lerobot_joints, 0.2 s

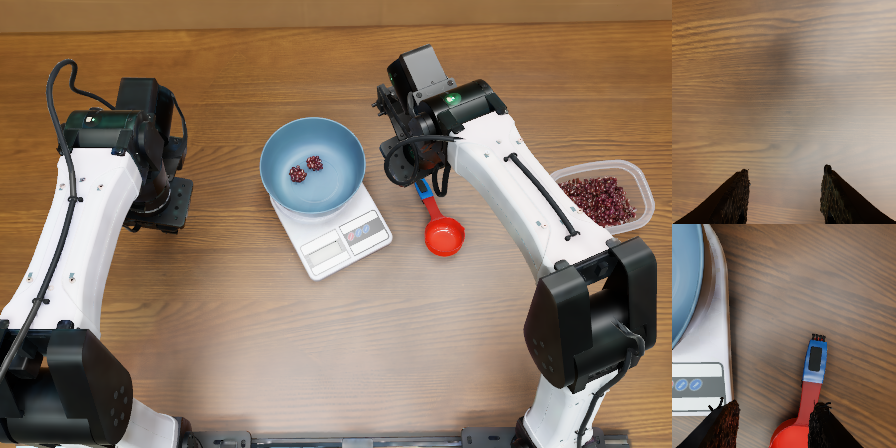R joints 22 112 96 -59 -1 -5, 408 -86 144, 25 10 -96, 46 -89 2, 29. L joints -2 98 85 -76 -12 5, 316 276 169, 2 21 -98, -12 -97 -21, 33. Camera 40 11 904, 34 1 -94, -1 -100 -2
{"right_j1.pos": 22.3, "right_j2.pos": 112.3, "right_j3.pos": 96.0, "right_j4.pos": -59.4, "right_j5.pos": -0.5, "right_j6.pos": -5.0, "right_grip.pos": 33, "left_j1.pos": -1.8, "left_j2.pos": 98.4, "left_j3.pos": 84.9, "left_j4.pos": -75.7, "left_j5.pos": -11.8, "left_j6.pos": 5.1, "left_grip.pos": 37}

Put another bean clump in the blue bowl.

{"right_j1.pos": 17.1, "right_j2.pos": 105.7, "right_j3.pos": 88.7, "right_j4.pos": -57.6, "right_j5.pos": -2.5, "right_j6.pos": -9.1, "right_grip.pos": 29, "left_j1.pos": -1.8, "left_j2.pos": 98.4, "left_j3.pos": 84.9, "left_j4.pos": -75.7, "left_j5.pos": -11.8, "left_j6.pos": 5.1, "left_grip.pos": 36}
